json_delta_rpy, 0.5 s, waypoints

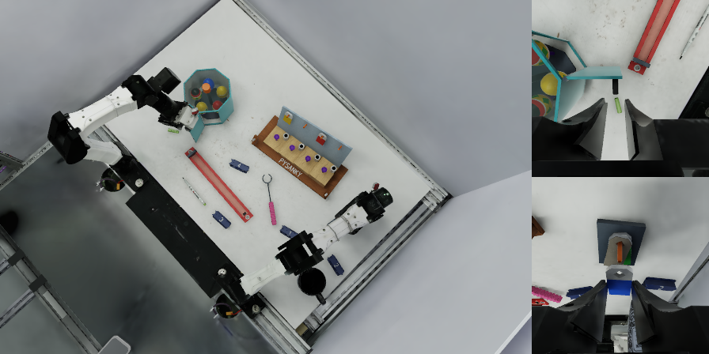R 410 -395 73, -2 1 -100, -6 -100 -1, 29. L 248 229 149, 17 -53 -83, -94 -34 3, 25. Camera 116 -321 1487, 15 16 -98, 72 -70 0

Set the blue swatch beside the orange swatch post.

{"right": {"position": {"x": 5.6, "y": -1.1, "z": 7.7}, "rotation": {"roll": -0.6, "pitch": -1.7, "yaw": 0.5}, "grip": 0.00}, "left": {"position": {"x": -0.1, "y": 0.0, "z": 0.3}, "grip": 0.29}}
